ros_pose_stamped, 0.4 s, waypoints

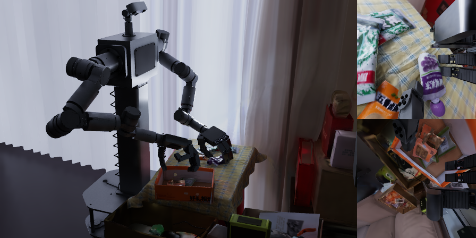R 394 -362 138, 10 -34 -93, -97 -24 -1, 89, tips -59 -43 148, -86 -145 147, -62 -165 144, -6 -90 63. L 480 26 22, 4 3 -100, 99 -16 3, 56, tips -56 80 130, -70 147 128, -43 162 129, -11 105 32. Camera 907 -1738 897, -32 88 -34, 94 35 0
right_pose: {position: {x: 0.3935, y: -0.3622, z: 0.1377}, orientation: {x: 0.775, y: -0.605, z: 0.146, w: 0.108}}
right_gripper: {position: 0.0895}
right_thumb: {thumb_x: -0.0589, thumb_y: -0.0434, thumb_z: 0.1483}
right_index: {index_x: -0.0859, index_y: -0.1446, index_z: 0.1465}
right_middle: {middle_x: -0.0625, middle_y: -0.1652, middle_z: 0.1440}
right_ring: {ring_x: -0.0057, ring_y: -0.0898, ring_z: 0.0631}
left_pose: {position: {x: 0.4801, y: 0.0257, z: 0.0222}, orientation: {x: -0.762, y: -0.647, z: -0.025, w: 0.001}}
left_gripper: {position: 0.0556}
left_thumb: {thumb_x: -0.0563, thumb_y: 0.0799, thumb_z: 0.1298}
left_index: {index_x: -0.0697, index_y: 0.1469, index_z: 0.1281}
left_middle: {middle_x: -0.0427, middle_y: 0.1622, middle_z: 0.1289}
left_ring: {ring_x: -0.0112, ring_y: 0.1050, ring_z: 0.0324}

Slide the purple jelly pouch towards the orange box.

right_pose: {position: {x: 0.3935, y: -0.3622, z: 0.1377}, orientation: {x: 0.775, y: -0.605, z: 0.142, w: 0.110}}
right_gripper: {position: 0.0917}
right_thumb: {thumb_x: -0.0588, thumb_y: -0.0439, thumb_z: 0.1481}
right_index: {index_x: -0.0853, index_y: -0.1437, index_z: 0.1464}
right_middle: {middle_x: -0.0619, middle_y: -0.1642, middle_z: 0.1439}
right_ring: {ring_x: -0.0056, ring_y: -0.0900, ring_z: 0.0639}
left_pose: {position: {x: 0.4631, y: -0.0079, z: 0.0204}, orientation: {x: -0.687, y: -0.726, z: -0.001, w: 0.014}}
left_gripper: {position: 0.0390}
left_thumb: {thumb_x: -0.0561, thumb_y: 0.0792, thumb_z: 0.1303}
left_index: {index_x: -0.0656, index_y: 0.1378, index_z: 0.1254}
left_middle: {middle_x: -0.0414, middle_y: 0.1592, middle_z: 0.1284}
left_ring: {ring_x: -0.0113, ring_y: 0.1051, ring_z: 0.0322}
